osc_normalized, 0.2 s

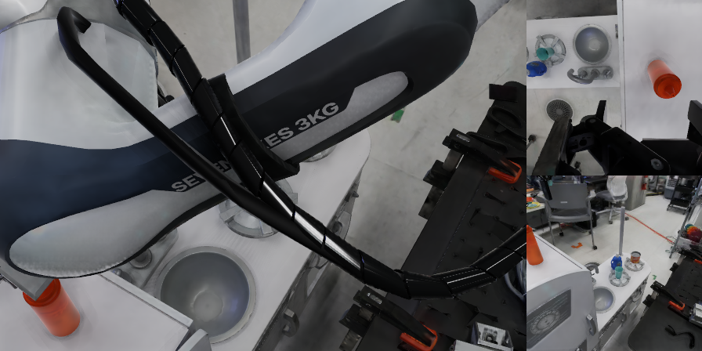R 603 337 511, 2 -3 -100, -3 100 -3, 88. Camera 298 439 1103, 26 -39 -88, -83 -56 0

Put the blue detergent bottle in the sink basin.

[0.004, -0.137, -0.021, 0.001, 0.003, 0.056, -1.00]
